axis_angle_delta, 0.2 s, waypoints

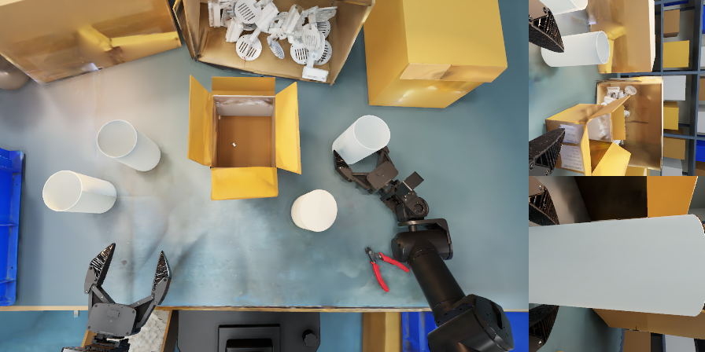R 549 -263 34, 80 58 -14, 59 -81 0, 88. L 278 221 219, 96 -16 -22, -16 -99 2, 92. Camera 308 1 871, 16 -5 -99, 0 -100 5

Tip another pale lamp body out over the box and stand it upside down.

right position: 0.0 0.1 0.0; rotation: 0.09 -0.42 -0.90 0.2; gripper: 7.3
